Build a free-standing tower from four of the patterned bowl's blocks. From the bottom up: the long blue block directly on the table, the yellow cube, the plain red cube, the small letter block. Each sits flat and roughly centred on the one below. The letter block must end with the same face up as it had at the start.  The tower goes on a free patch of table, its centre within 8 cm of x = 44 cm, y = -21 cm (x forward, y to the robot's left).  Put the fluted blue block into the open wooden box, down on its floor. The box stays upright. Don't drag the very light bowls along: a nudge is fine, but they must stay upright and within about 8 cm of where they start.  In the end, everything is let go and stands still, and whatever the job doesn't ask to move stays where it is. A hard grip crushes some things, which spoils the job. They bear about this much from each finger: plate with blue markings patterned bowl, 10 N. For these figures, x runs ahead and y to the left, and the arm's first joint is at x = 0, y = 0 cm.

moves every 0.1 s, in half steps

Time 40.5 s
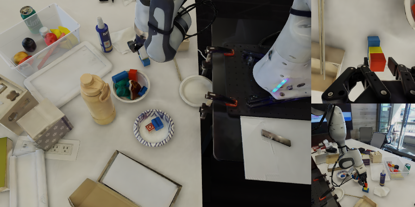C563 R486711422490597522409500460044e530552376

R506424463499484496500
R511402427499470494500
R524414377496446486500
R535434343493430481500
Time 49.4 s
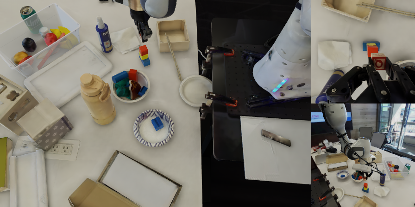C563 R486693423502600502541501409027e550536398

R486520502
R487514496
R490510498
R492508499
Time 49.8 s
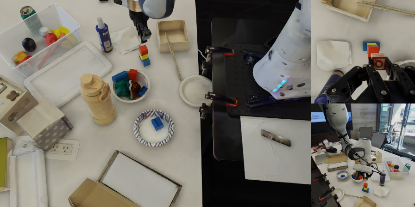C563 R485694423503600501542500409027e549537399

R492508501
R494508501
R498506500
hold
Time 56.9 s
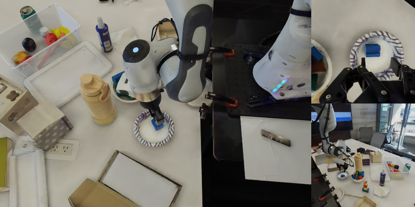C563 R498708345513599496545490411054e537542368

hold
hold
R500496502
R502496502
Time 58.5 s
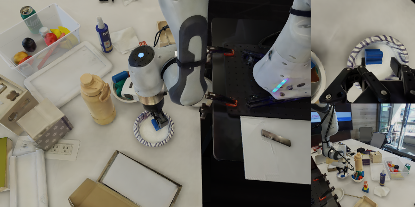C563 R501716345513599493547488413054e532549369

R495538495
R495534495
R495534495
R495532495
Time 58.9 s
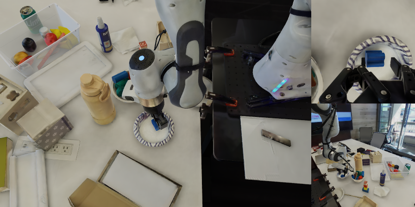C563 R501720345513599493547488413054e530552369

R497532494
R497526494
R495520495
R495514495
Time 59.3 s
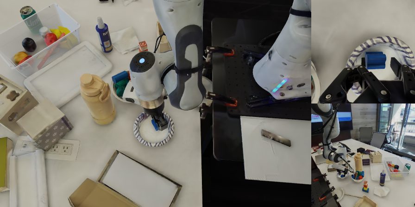C563 R501722345513599493547488413054e528554368

R493512497
R495510497
R495512497
R497510496
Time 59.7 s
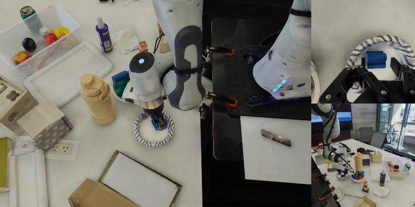C563 R501722345513599493547488413054e528554368

R498508498
R500506498
hold
hold
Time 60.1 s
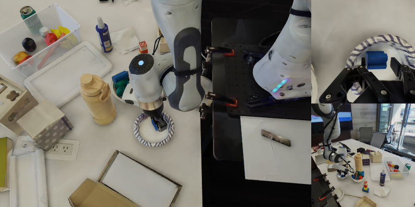C563 R500724344513599493548487413054e527555368

hold
hold
hold
hold
hold
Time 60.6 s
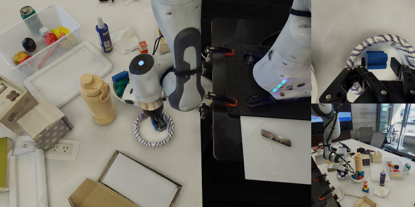C563 R500724344513599493548487413054e527556368

hold
hold
hold
R500496500500500500460
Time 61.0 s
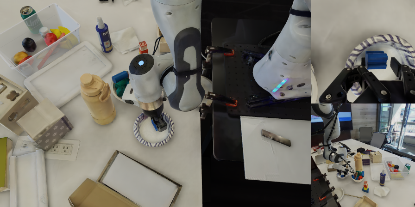C563 R500724344513599493548487413052e527556368

R500496500500500500460
R500496500500500500460
R500496500500500500460
R500496500500500500460
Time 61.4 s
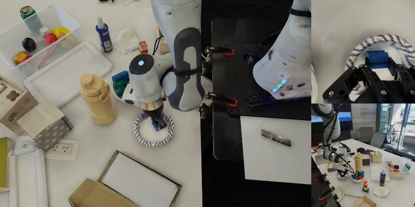C563 R500724344513599493548487413040e527555368

R500494500500500500460
R500476500500500500460
R500456500
R503410508
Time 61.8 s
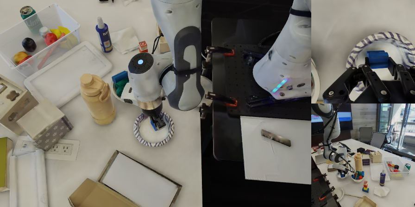C563 R499722344512599493548488413040e529553369

R512370514500498498490
R527346555499494496490
R535336594502492498490
R546356641502488498490
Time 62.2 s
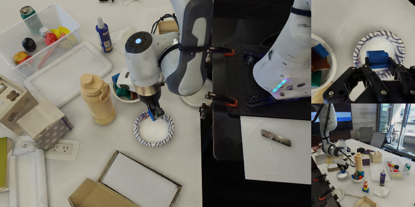C563 R497704350510599493549489413040e539540374

R556382669502486498490
R562412681502482498490
R562436681500482498490
R557456677500480500490
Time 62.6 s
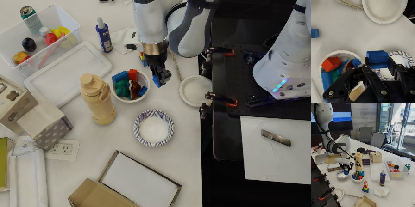C563 R501692374509599495553491416040e553529384

R553468674500480500490
R549480673500478500490
R547490677500478500490
R545500677500478500490
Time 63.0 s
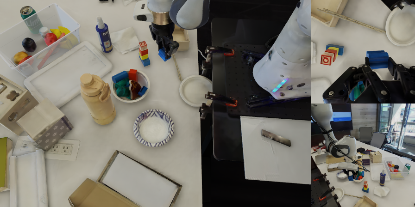C563 R508689404507600497560493420040e561526393

R542510680500478500490
R535520679498480500490
R529534678498480500490
R526556668496482499490
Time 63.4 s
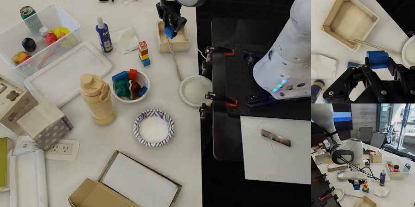C563 R514689431505600499566496425040e565528402

R522572658496484499490
R516582619493486497490
R509588584493488497490
R499570545494490499490
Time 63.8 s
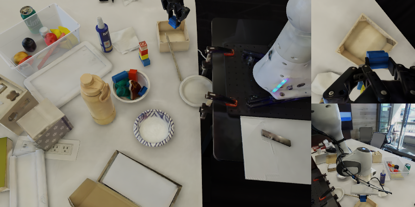C563 R518697449506600499569495427040e563535413

R493550519496492499490
R489530510498494500490
R491516507498494502490
R493512507
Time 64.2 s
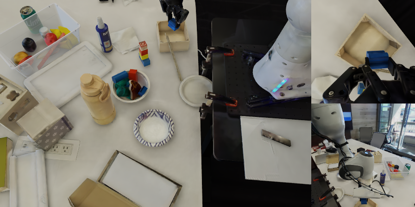C563 R517701450507600498569494428040e561538416

R493510505
R495512505
R496510503
R498508502
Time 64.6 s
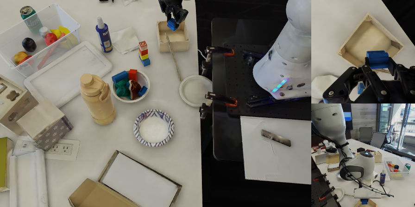C563 R517702450506600498571494430040e561539417

R500504502
hold
hold
R500496498
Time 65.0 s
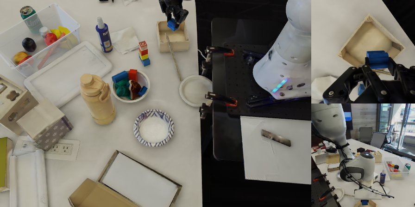C563 R517702451506600498571494430040e561540418

R497496496
R497496494
R499496496
R500498498
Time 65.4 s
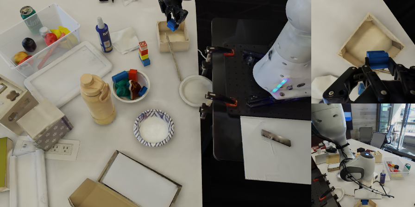C563 R516702451506600497571494430040e561540418

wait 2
R504528497
R505556495500498500490
R505572495500496502490
R508584499
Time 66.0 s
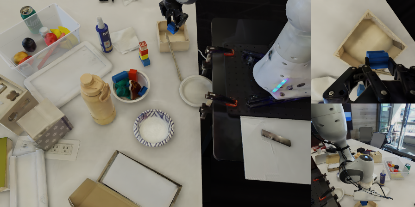C563 R517707449504600496571494430040e559543420

R505582503
R501572508
R500560510504496497490
R498550510504496497490
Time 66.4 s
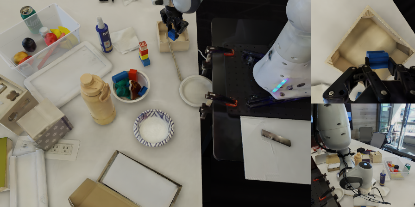C563 R518716449504600495571494430040e556550424

R500540510504496497490
R500534510504496497490
R502532510506496497490
R501532508506496497490
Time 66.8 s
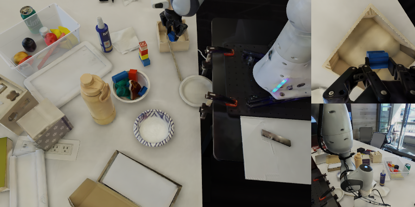C563 R518720449504600495571494430040e554553425

R501532508506496497490
R501526506
R501520508
R501516508
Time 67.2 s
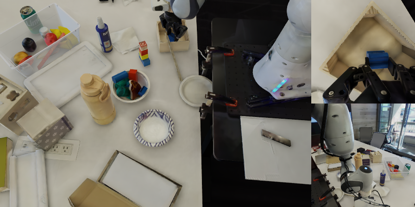C563 R517722449504600496572494430040e552555426

R501512508
R501510508
R501508504
R500506502
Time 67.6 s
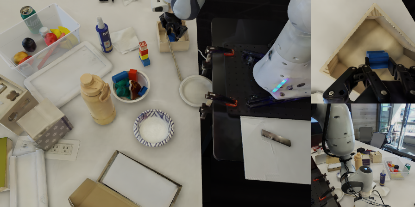C563 R518723450505600497573495432040e551556425

hold
hold
hold
hold
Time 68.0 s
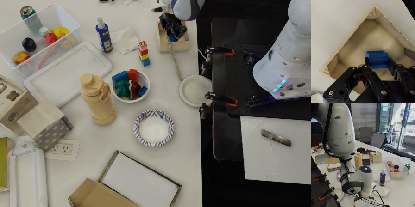C563 R518723450505600498572495431040e551556425

hold
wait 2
R500500500498500500515
R500500500498500500515
R500498500498500500515
